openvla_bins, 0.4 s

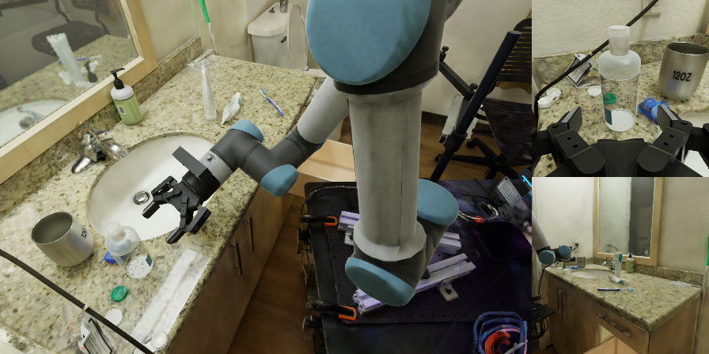R -229 107 624, -66 73 -20, -72 -52 47, 85. Camera 618, 0 -67 -74

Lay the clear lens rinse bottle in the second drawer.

115 141 124 128 128 128 255
